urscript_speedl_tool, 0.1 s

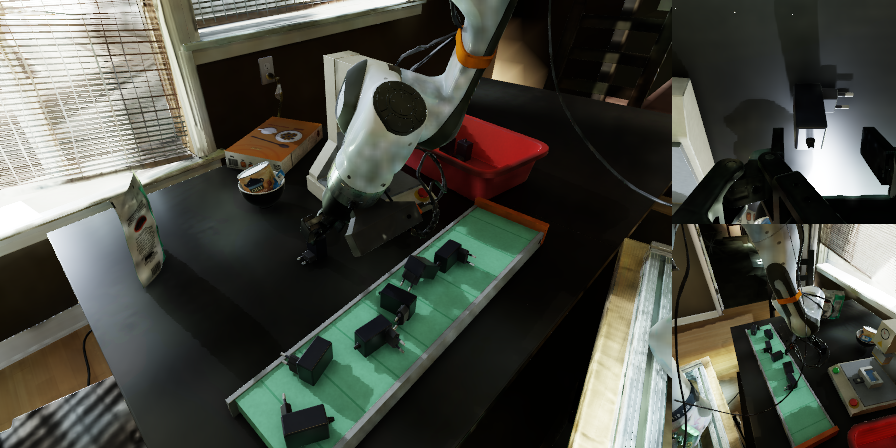R -40 450 590, -32 85 41, -78 1 -62, 58. Camera 535, -3 59 81, 100 4 0

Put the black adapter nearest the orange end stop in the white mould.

speedl(in_tool([0.001, -0.012, 0.080, 0.00, 0.00, 0.00]), a=5)
rq_move(86)
